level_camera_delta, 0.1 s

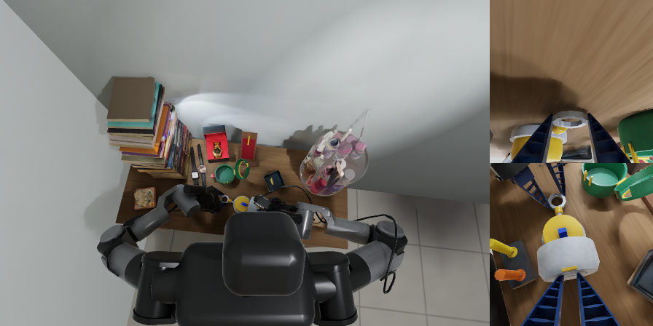R 80 1148 177, -50 82 27, 47 0 88, 16. L -85 1222 231, 46 88 15, -31 0 95, 38. Camera 1239, 1 95 32, 100 -1 0

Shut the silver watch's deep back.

R467490512501500502499 L500500500500500500488
